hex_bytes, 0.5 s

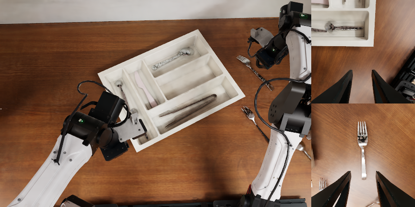R 391 797 479, 1 99 12, 80 -8 59, 44. L -105 757 172, 17 98 9, 47 0 -88, 35. Camera 894, 0 93 37, 100 0 0

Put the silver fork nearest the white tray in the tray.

8178439FC8777607BB8358008008008008008009DA
